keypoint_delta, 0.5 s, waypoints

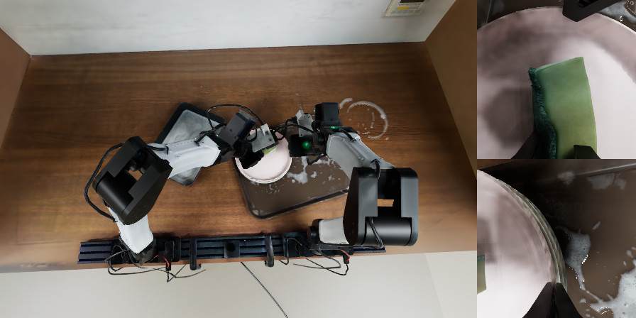R 165 792 349, -36 88 30, 93 30 22, 2. L 66 793 328, 59 78 20, 37 -4 -93, 18. Camera 843, -1 93 36, 100 1 0

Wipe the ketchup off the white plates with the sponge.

R501500499504503500496500499 L518487485490505514493502502
